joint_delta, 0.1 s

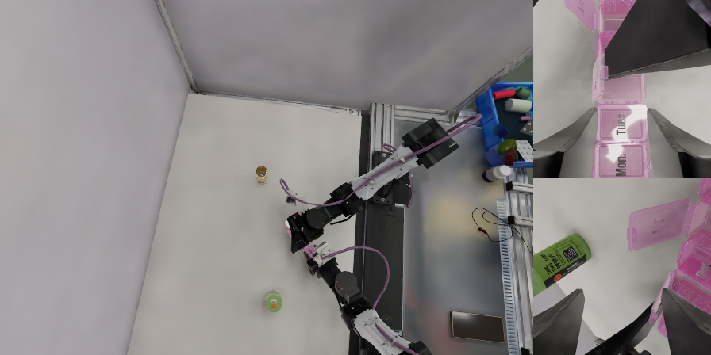R joints 40 90 42 3 1 90, 285 -21 70, 55 44 -71, -54 -45 -71, 61. L joints -56 98 25 50 -6 -3, 238 -9 35, 59 -69 -42, -76 -65 0, 38. Camera 384 42 1044, 3 -27 -96, -99 -14 0

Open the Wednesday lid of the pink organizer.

R497527538482495495499 L501503499484502498462
